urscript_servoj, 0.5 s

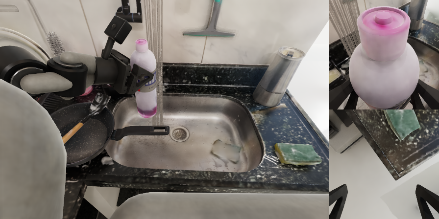R joints -85 123 -87 -117 20 15 -67, 231 -460 361, 13 16 -98, 80 -60 1, 89. L joints -63 98 -68 -142 71 3 -11, 435 121 444, 62 -67 -41, -74 -68 -1, 61. Torso joints 680. Base. Camera 65 60 682, 70 0 -72, 1 -100 1
servoj([-1.4851, 2.1425, -1.5236, -2.0455, 0.3417, 0.2692, -1.1667]) # right
rq_move(2) # right
servoj([-1.0912, 1.7119, -1.1909, -2.4783, 1.2453, 0.0568, -0.1896]) # left
rq_move(82) # left
set_torso([0.680])
set_base([0.000, 0.000, 0.0000])

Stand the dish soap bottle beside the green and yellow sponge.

rq_move(0) # right
servoj([-1.1949, 1.1932, -1.3161, -2.3865, 1.2264, 0.1740, 0.0634]) # left
rq_move(114) # left
